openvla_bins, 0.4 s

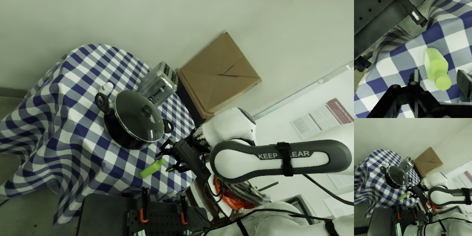R -52 167 632, -73 52 44, -62 -78 -11, 57. Camera 516, 73 -52 -45

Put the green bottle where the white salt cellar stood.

128 128 128 128 128 127 49
